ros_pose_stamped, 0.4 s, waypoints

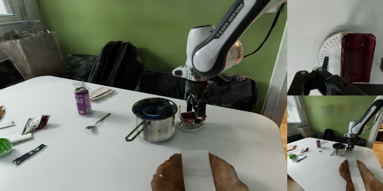R 607 12 41, 0 1 -100, -85 53 0, 87. Camera 228 560 458, 71 -56 -44, -63 -77 -4
pose: {position: {x: 0.6066, y: 0.0119, z: 0.0413}, orientation: {x: -0.483, y: 0.876, z: 0.003, w: 0.002}}
gripper: {position: 0.0872}

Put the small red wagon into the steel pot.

pose: {position: {x: 0.6065, y: 0.0114, z: 0.0413}, orientation: {x: -0.483, y: 0.876, z: 0.003, w: 0.002}}
gripper: {position: 0.0479}
